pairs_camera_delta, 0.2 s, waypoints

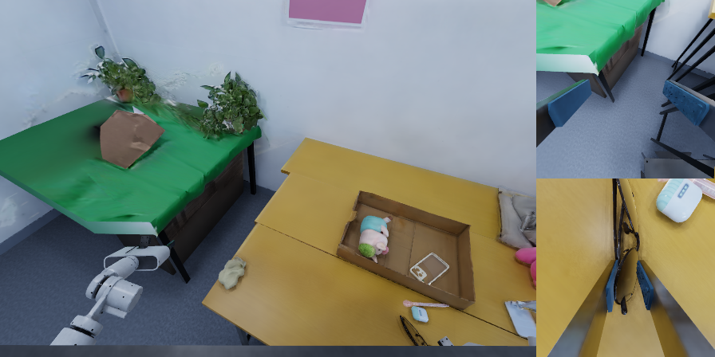R 492 532 706, -14 40 91, 93 -25 26, 22. L -414 248 872, -1 -3 100, 100 -2 1, 94. Base. Camera 896, 0 -73 -69

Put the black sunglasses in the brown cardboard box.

R: position x=+2 y=-3 z=-3 rotation rx=-0.1 ry=+0.2 rz=-0.1 grip=-22 | L: rotation rx=+0.1 ry=+0.0 rz=+0.0 | base forward=+0 left=+0 turn_left=+0.0
